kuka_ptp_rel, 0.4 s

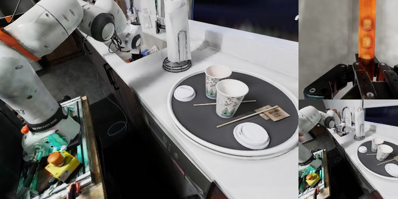R joints 25 72 26 -69 -15 142 117, 517 552 -136, -12 26 -96, 96 29 -4, 21. Camera 253 -518 447, 21 72 -67, 90 -41 -15

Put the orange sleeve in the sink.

PTP_REL {A1 0.48, A2 -0.27, A3 -0.65, A4 -0.11, A5 0.40, A6 0.04, A7 0.07}
GRIP(36.0)
